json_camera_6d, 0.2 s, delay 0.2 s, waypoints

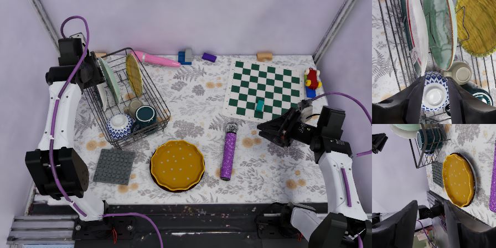R 244 16 872, -74 -33 59, 34 57 74, 36. L -302 -153 933, -6 -28 96, 95 -31 -3, 29. Camera 979, 1 -50 -87
{"right": {"position": [0.244, 0.016, 0.872], "rotation": [0.585, -0.749, 0.311, 0.340, 0.574, 0.745], "gripper": 0.036}, "left": {"position": [-0.302, -0.153, 0.933], "rotation": [-0.306, -0.910, -0.280, 0.950, -0.310, -0.033], "gripper": 0.029}}

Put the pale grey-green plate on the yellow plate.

{"right": {"position": [0.243, 0.015, 0.872], "rotation": [0.583, -0.751, 0.310, 0.343, 0.573, 0.744], "gripper": 0.036}, "left": {"position": [-0.276, -0.156, 0.961], "rotation": [-0.322, -0.924, -0.207, 0.939, -0.284, -0.194], "gripper": 0.028}}
